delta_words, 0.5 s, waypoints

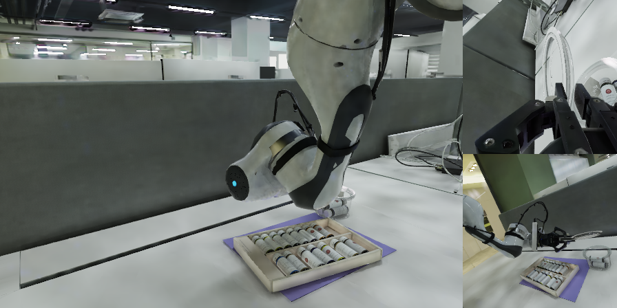R 240 236 796, 69 14 71, 29 85 -45, 12. Camera 393, 0 23 97, 100 2 0

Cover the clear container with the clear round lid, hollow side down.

R right 10 up 8 away 8 tipnear 39 ccw 8 tipright 38 close 12
